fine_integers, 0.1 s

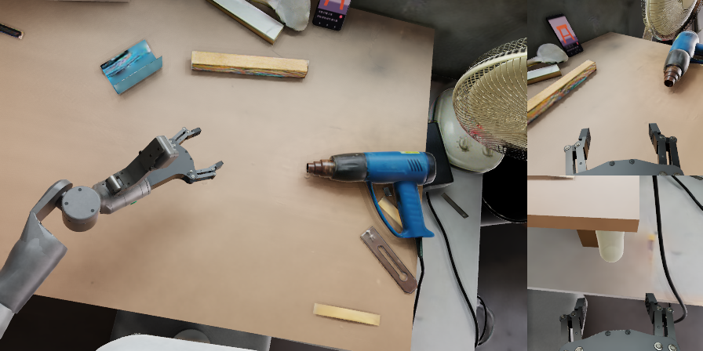R 34 -418 128, 81 11 -57, 13 -99 0, 72. L 426 57 293, 67 -70 -26, -73 -69 0, 72. Camera 154 29 1127, 28 -10 -95, 17 -97 15
3358,-41776,12794,-27285,-1819,-14206,7192,42555,5661,29282,19919,-8569,15332,7198

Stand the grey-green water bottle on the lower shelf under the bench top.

2702,-41843,12987,-27273,-1847,-14195,7240,42545,5639,29274,19907,-8580,15329,7226
